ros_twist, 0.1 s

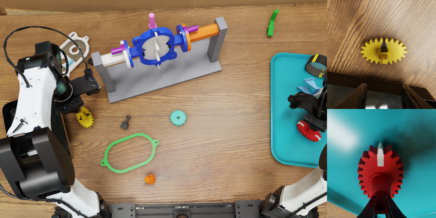R 248 -419 65, -24 -16 -96, 69 -73 -5, 10. L 323 330 119, -1 0 -100, -85 -52 1, 35. Camera 30 42 908, 33 2 -94, -2 -100 -2

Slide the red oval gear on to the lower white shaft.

right_twist: {linear: {x: 0.085, y: 0.240, z: 0.031}, angular: {x: -0.51, y: -0.75, z: 0.13}}
right_gripper: {position: 0.000}
left_twist: {linear: {x: 0.000, y: 0.000, z: 0.000}, angular: {x: 0.00, y: 0.00, z: 0.00}}
left_gripper: {position: 0.035}
